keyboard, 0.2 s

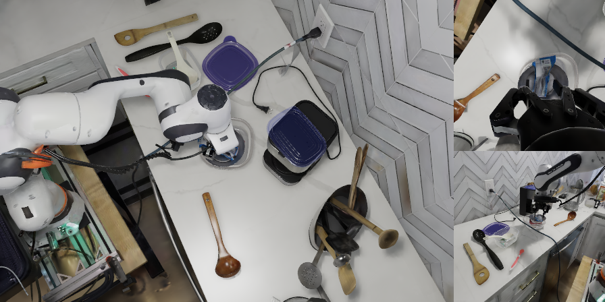R -31 1277 425, 0 100 0, 33 0 94, 60. Camera 1366, 0 95 30, 100 0 0

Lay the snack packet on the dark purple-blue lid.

> f6 x1
